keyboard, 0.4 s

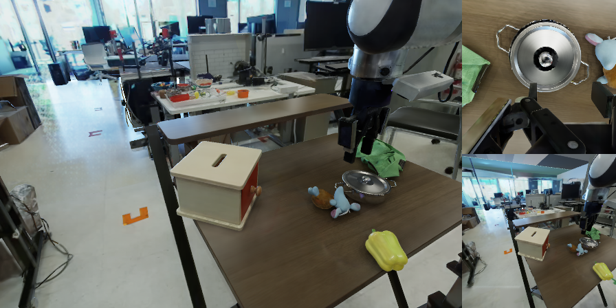R 275 256 481, 2 100 -2, -83 1 -56, 62. Camera 356, -1 46 89, 100 2 0

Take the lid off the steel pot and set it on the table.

> d15 w2 e1
